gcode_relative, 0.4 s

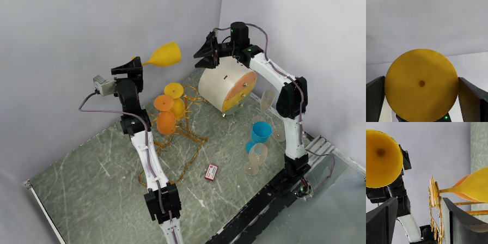R 534 -222 373, 59 80 -11, -7 -8 -99, 45. L 589 29 449, 88 -47 3, -8 -10 99, 75. Camera -65 369 1153, 43 -37 -82, -65 -76 0

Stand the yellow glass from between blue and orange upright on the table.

T1 G91 G1 X12.1 Y5.2 Z3.5 A2.7 B-0.2 C0.0 S45.9
T2 G91 G1 X-3.5 Y-8.9 Z2.5 A-2.5 B2.2 C-0.3 S59.7
